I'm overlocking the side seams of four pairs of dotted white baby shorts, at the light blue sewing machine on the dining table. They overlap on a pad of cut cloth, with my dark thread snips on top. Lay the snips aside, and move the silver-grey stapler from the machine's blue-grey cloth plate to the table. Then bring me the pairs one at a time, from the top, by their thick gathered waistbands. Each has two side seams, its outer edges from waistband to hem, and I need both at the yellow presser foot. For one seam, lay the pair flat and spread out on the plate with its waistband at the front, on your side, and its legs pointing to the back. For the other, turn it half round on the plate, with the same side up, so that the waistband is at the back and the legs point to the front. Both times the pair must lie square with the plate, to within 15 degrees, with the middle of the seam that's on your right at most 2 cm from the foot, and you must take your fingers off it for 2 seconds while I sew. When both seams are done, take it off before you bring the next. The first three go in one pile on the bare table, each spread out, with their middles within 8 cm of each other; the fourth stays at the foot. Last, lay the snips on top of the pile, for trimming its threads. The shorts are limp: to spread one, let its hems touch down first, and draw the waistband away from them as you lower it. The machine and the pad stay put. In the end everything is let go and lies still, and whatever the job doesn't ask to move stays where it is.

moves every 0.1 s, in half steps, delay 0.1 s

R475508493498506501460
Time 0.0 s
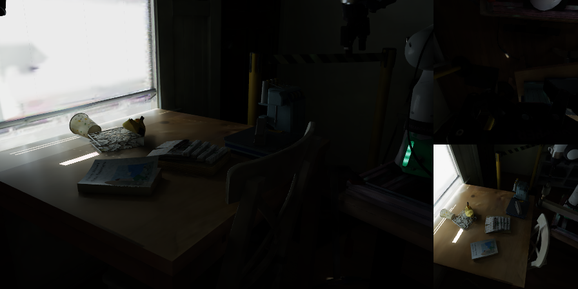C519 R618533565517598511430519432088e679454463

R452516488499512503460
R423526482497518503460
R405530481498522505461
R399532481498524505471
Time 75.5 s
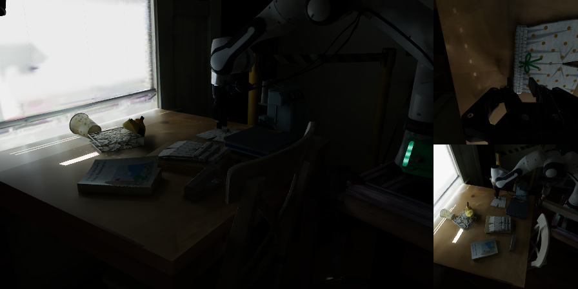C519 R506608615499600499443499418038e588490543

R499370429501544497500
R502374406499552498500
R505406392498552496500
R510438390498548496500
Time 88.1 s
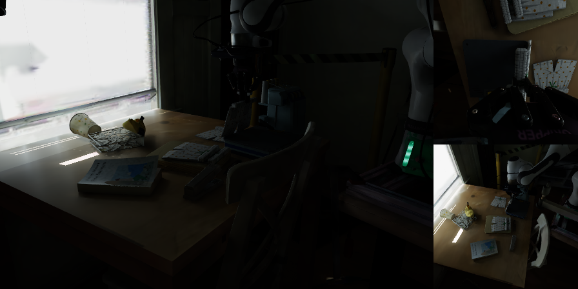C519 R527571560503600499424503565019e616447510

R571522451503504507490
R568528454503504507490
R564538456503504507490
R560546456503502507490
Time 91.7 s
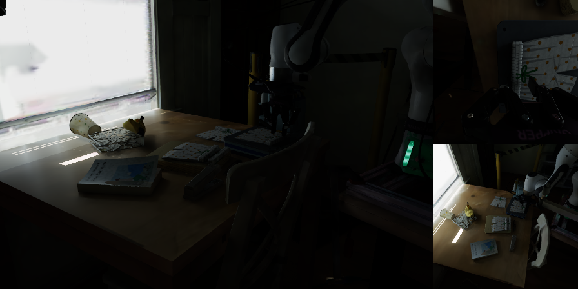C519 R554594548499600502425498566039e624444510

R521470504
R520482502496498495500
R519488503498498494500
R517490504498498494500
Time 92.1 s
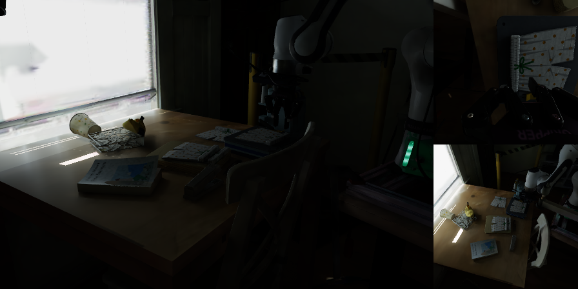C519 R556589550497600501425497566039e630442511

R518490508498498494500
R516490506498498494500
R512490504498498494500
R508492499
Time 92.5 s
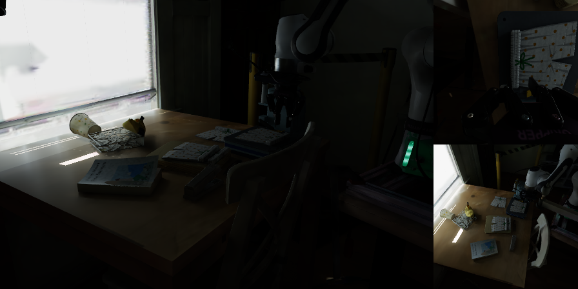C519 R558589552498600501426498567039e632442512

R507494497500498494500
R505496496500498494500
R506496498
R504496498
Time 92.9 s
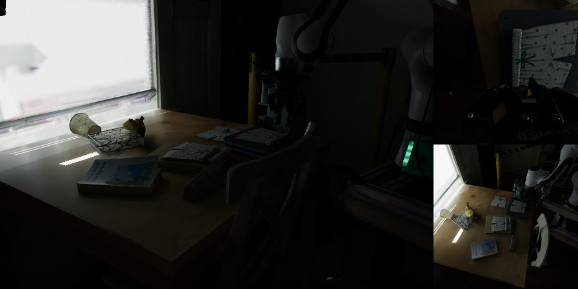C519 R559588552499600500425499566038e633441512

hold
R496496502
R494498502
R496500502
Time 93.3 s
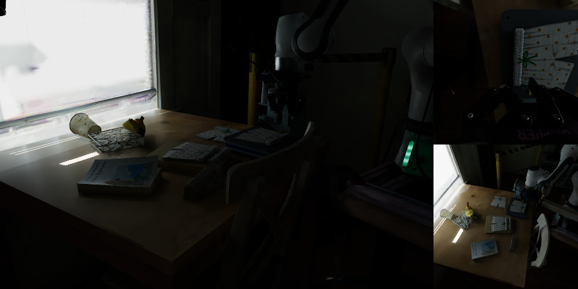C519 R559588551500600500425500566038e634441512

hold
hold
hold
hold
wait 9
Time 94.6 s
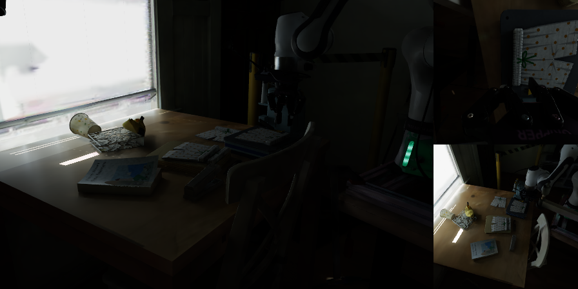C519 R559587551500600500425500566038e634441512

hold
hold
hold
hold
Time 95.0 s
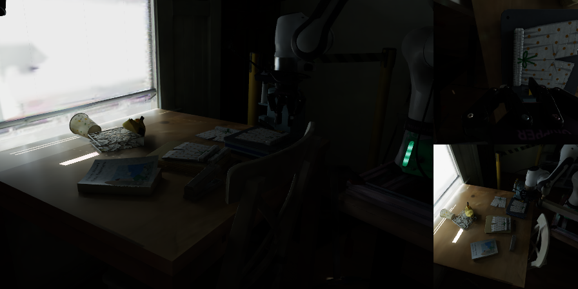C519 R559588551501600500425500566038e633441512

hold
hold
hold
hold
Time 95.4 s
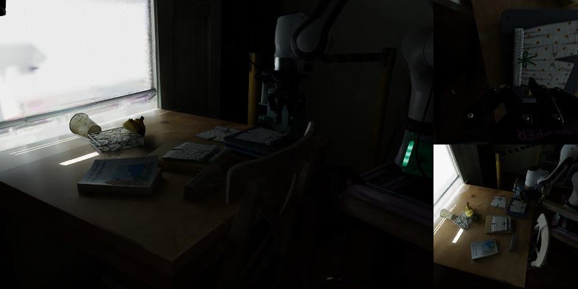C519 R559588551501600500425500566038e633441512

hold
hold
R498516501
R498530501501498502500
R498530501
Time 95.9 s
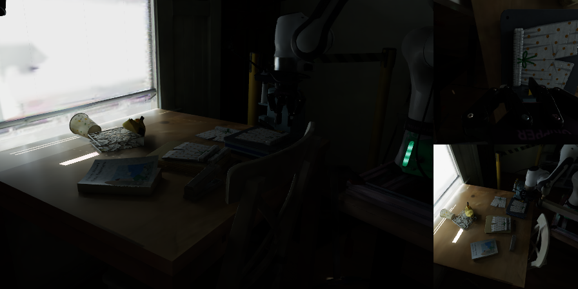C519 R559588551501600500425500566038e632442512

R497536499
R499534498
R497532499
R498526501
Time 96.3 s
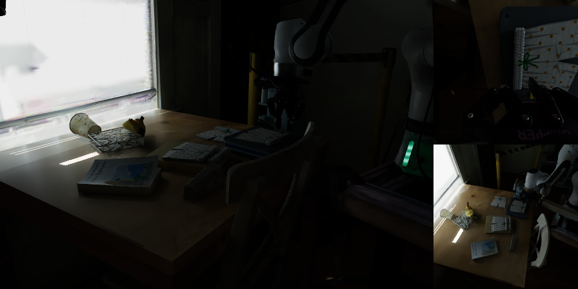C519 R559592551501600501425500567038e628443511

R499524503
R499520503
R498520505
R498520505
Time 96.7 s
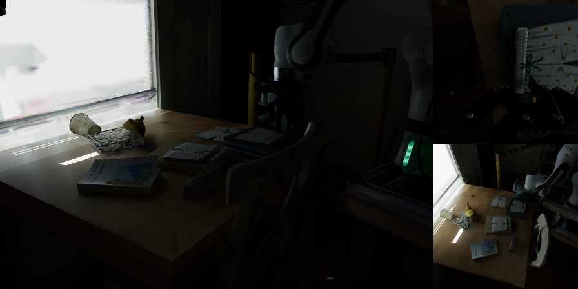C519 R559596551501600501425500566038e624444510

R498516505
R499510507
R499506509
R499502509
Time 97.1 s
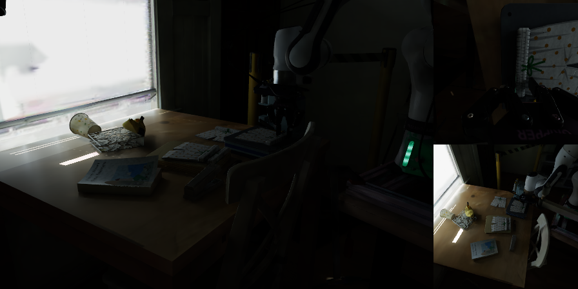C519 R559598550501600501425500566038e622445510

R499502507
R499500507
R500502506
R502502504
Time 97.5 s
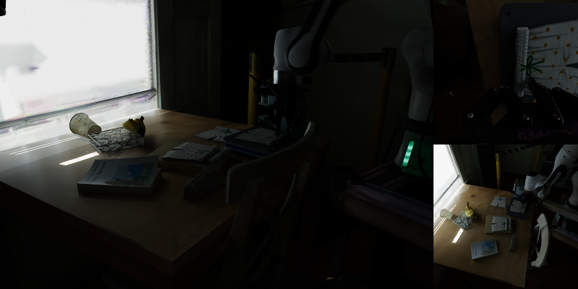C519 R558598551500600501425500566038e621445510

hold
hold
hold
hold
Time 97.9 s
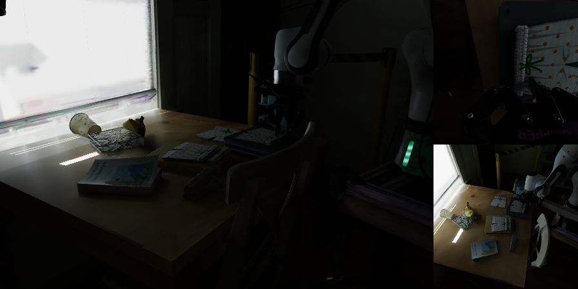C519 R558598551500600501424499565038e621445510

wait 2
R502500499500500500462
R502500499500500500462
R502500499500500500465
R502500499500500500476
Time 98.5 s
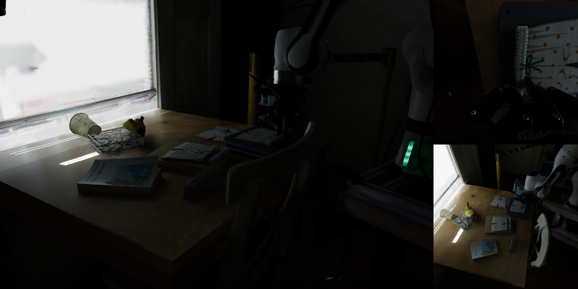C519 R558598551500600501424499565022e621445510

R502498499500500500482
R502498499500500500482
R502498499500500500482
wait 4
R495480493
R488460488500498500490
R479430465498490501490
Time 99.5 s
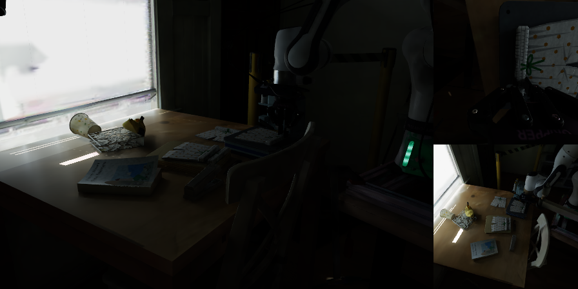C519 R558598551500600501424499565019e622445510

R473402440497482499490
R470386417496472500490
R472376406496464500490
R474376402496460500490
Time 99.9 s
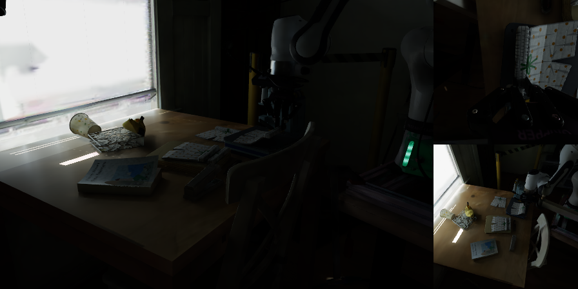C519 R554588545500600502417498556019e631442511

R477378403497458497490
R480386411497462497490
R482394421498464496490
R490424450501450497490
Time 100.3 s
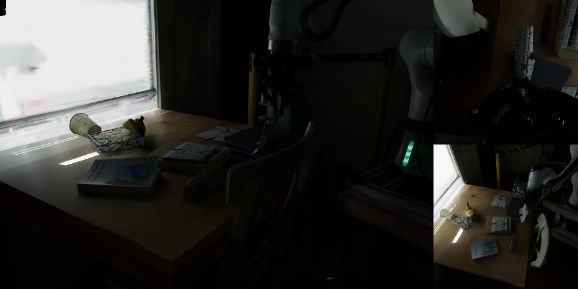C519 R549572530498600500407499538019e646439512

R498452475501434497490
R505476496502408495490
R506488504502386495490
R505490507502372495490
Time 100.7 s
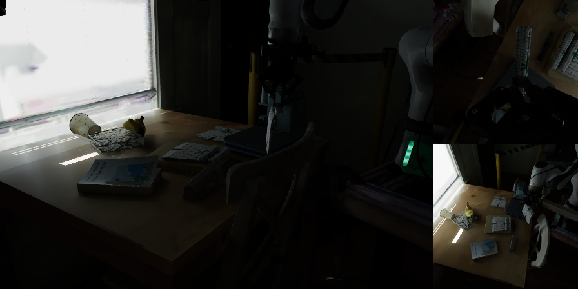C519 R548566525498600500400498503019e651439513

R504490505502364495490
R503488503503362497490
R503486503503360497490
R503484503503360497490e507502506
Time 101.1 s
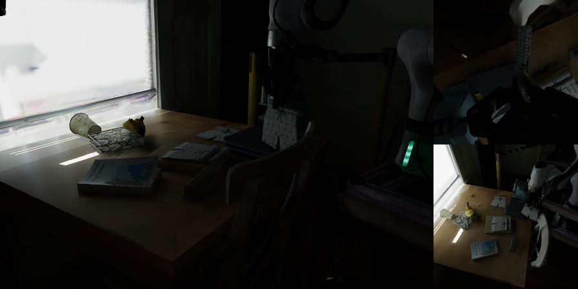C519 R548566525498600500420498440019e651440514

R503484503502360495490e507502506
R503486503502360495490
R504486505502360495490
R510490504504356494490
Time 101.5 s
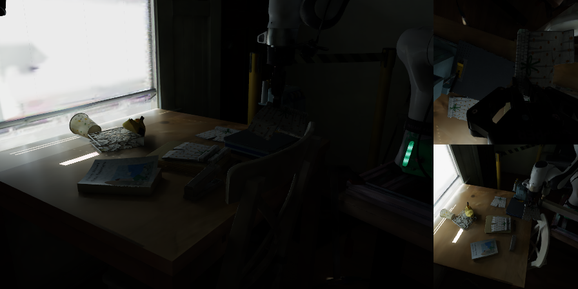C519 R546565525497600499477499403020e651440516

R524502501505352491480
R536510502506366489479
R539516505505382487477
R514518524502418490481
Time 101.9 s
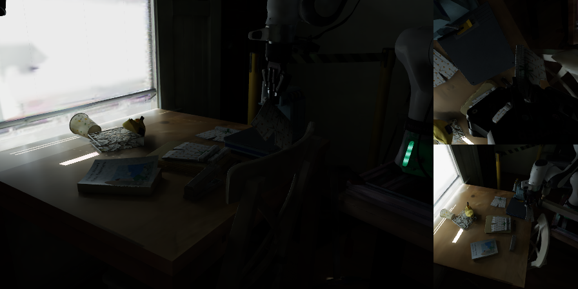C519 R546564525497600499542501409019e652440518

R482512546502446495482
R459514567503466497482e429498469
R439518582503474497490e402500452
R440516568506482498490
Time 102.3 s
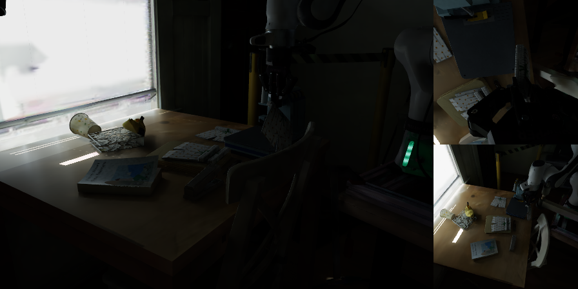C519 R546566530499600497567499426018e649440518

R434526575507486497490
R429532573507486497490
R437528561508488499490
R436542564508492499490
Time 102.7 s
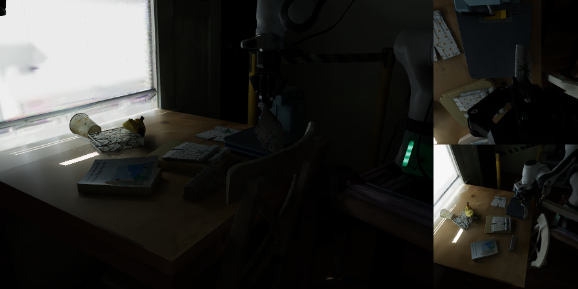C519 R540570538499600496572498431018e637441513

R436554559508494499490
R438558558508494499490
R438568565509496496490
R436576566509496496490
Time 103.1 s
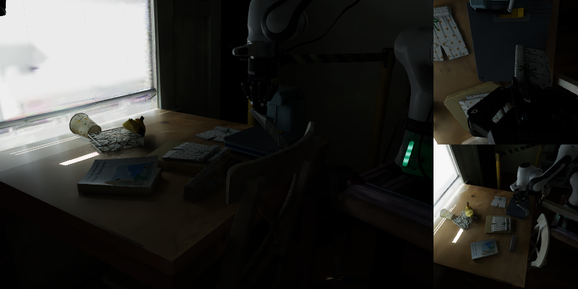C519 R534576545499600496574498432018e624444505

R440574558507496497490e382560478
R444572552506496498490e396560489
R451566544
R457558537
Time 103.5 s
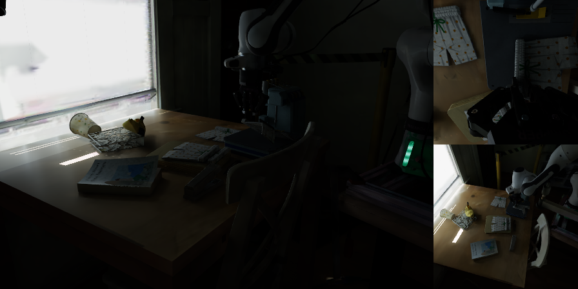C519 R529586552500600498574499433018e610450502

R462546529
R467538525
R470532521
R471528519
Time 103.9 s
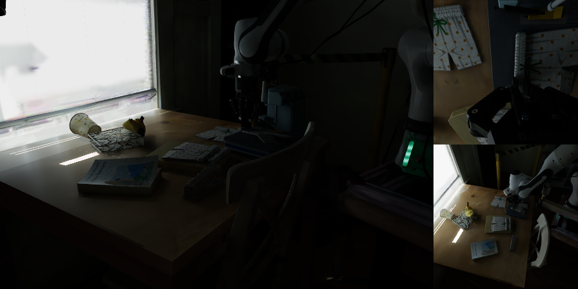C519 R527592556501600499574499433018e603455502

R473526518
R475524519
R478522520
R481522521
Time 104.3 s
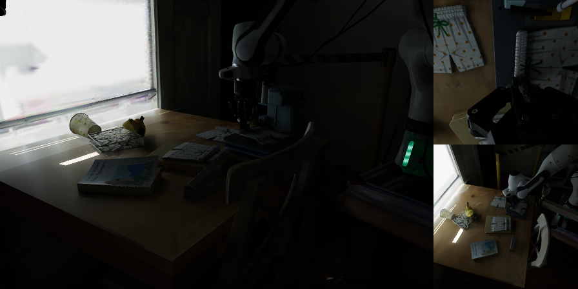C519 R526594558501600499574499433018e600457502

R481518517
R481516512
R479512507
R479510502
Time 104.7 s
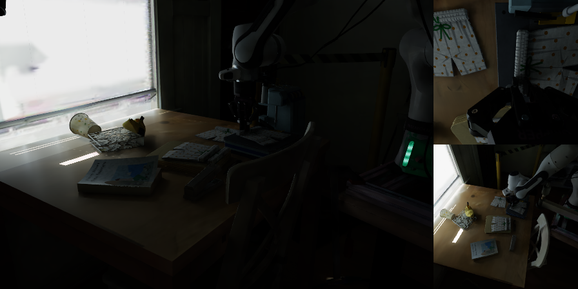C519 R526595560501600499574499433018e599458503

R479510502
R479510502
R481510501
R487508501
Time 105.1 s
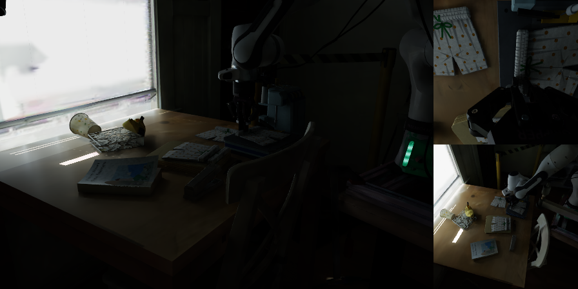C519 R524596560501600499575499433018e598458503

R494506500
R498502501
hold
hold
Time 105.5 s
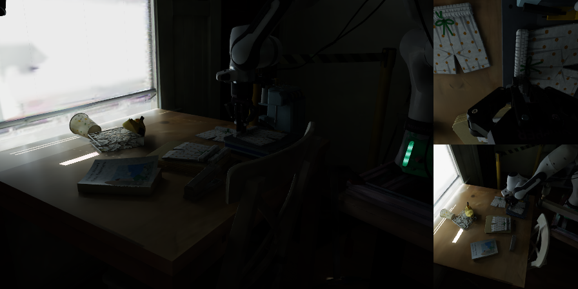C519 R523597560500600499575499434018e597459503

hold
R502502499502500499521
R502500499502500499521
R502500499502500499520
R502496499500502500511
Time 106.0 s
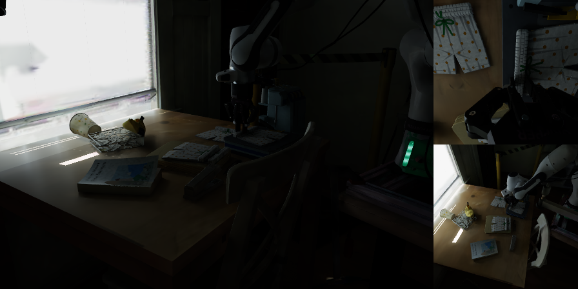C519 R523597560500600500575500434032e597460503

R502474499
R499456498
R496440495
R497430488
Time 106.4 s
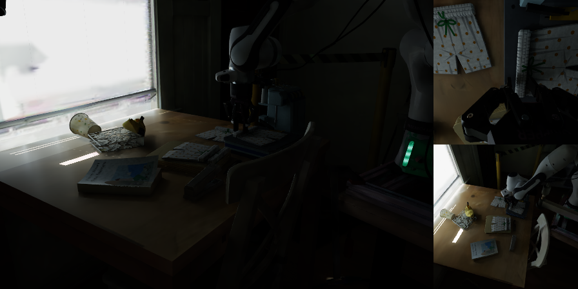C519 R522596561500600501575501434038e597460503

R504440483
R511454480
R517470484496502495500
R521478487498502494500
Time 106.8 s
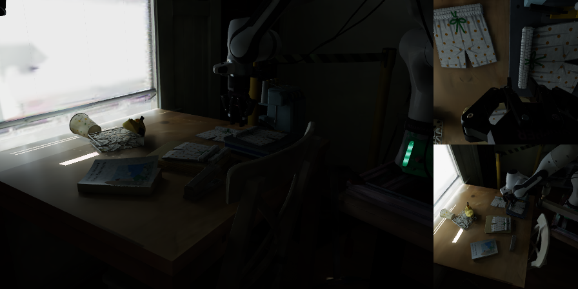C519 R519591561498600501575503434038e599458503

R521482487498502494500
R521482487498502494500
R518482486
R515486489
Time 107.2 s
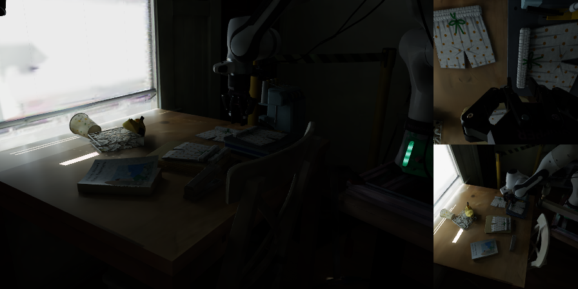C519 R520590561500600501575501434038e600457502

R512492493
R507498497
hold
hold
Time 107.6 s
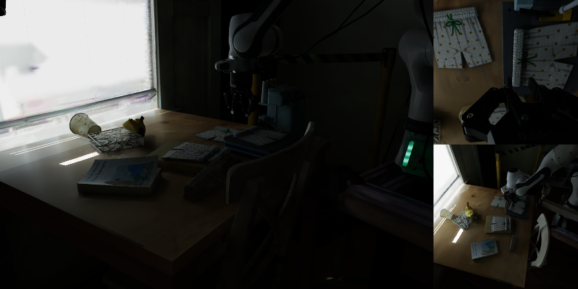C519 R522588559500600500575500433038e602455502

R496502502
R496502502
R494502502
R494502502
R495502504
R495502504
R495502504
R495502504
R495502504
R495502504
R497502503
R497502503
R497504503
R499504503
R499504503
hold
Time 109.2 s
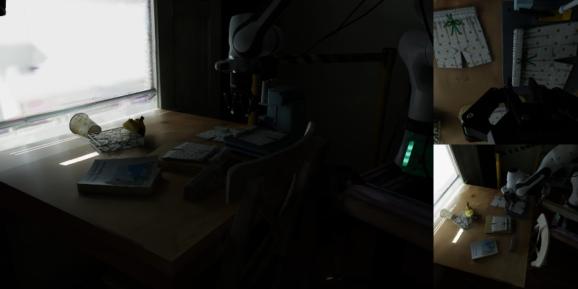C519 R522588559500600500575500434038e602455502

hold
hold
hold
hold
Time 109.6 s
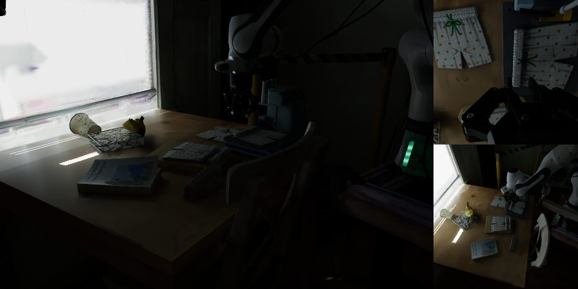C519 R522588559500600500575500434038e601456502

hold
hold
hold
hold
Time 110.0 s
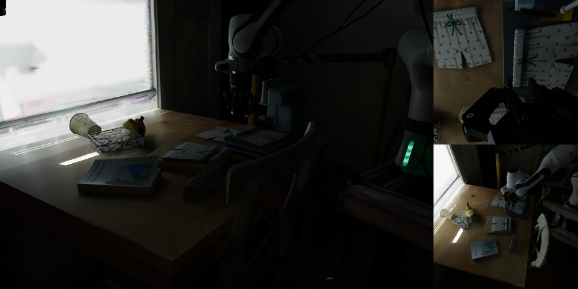C519 R522588560500600500575500434038e601456502

hold
hold
R500514500
R500528500
R500530500
